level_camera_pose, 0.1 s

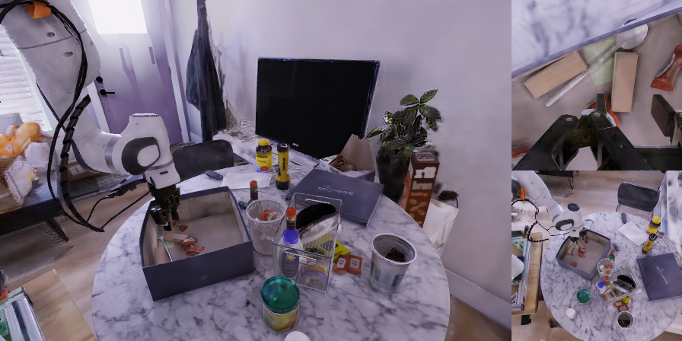R -289 492 635, 0 100 0, 17 0 99, 49. Camera 571, -2 45 89, 100 4 0
R428623409500600500517500599049

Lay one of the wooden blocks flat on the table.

R428626409500600500517500599049
